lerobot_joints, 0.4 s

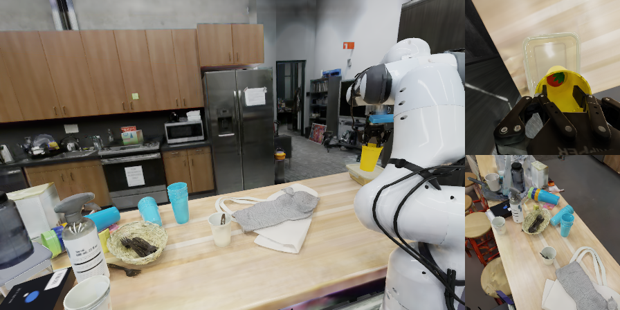R joints -40 26 -3 -81 3 107 -19, -467 -512 174, 1 0 -100, 91 -42 1, 52. Camera 444 220 470, -26 -93 -27, -95 29 -8
{"j1.pos": -40.4, "j2.pos": 26.0, "j3.pos": -3.0, "j4.pos": -80.5, "j5.pos": 2.9, "j6.pos": 106.7, "j7.pos": -19.0, "grip.pos": 59}

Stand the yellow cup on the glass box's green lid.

{"j1.pos": -40.4, "j2.pos": 25.8, "j3.pos": -3.0, "j4.pos": -80.7, "j5.pos": 2.9, "j6.pos": 106.8, "j7.pos": -19.0, "grip.pos": 37}
